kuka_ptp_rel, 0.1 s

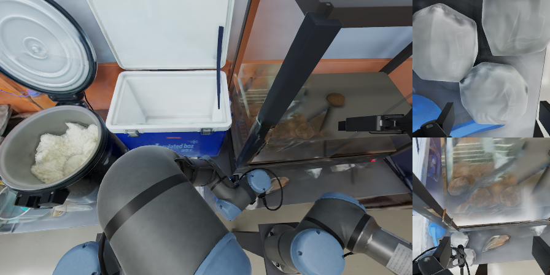R joints -52 -34 -113 -99 74 36, 261 -365 613, 49 2 -87, -3 -100 -4, 88. L joints -143 -127 -117 -30 97 32, 218 -156 68, 4 14 -99, -100 -6 -5, 88. Camera 71 -1 942, 47 -5 -88, -5 -100 3

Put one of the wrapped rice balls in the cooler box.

L: PTP_REL {A1 1.10, A2 -0.02, A3 -1.65, A4 3.07, A5 -1.81, A6 2.88}
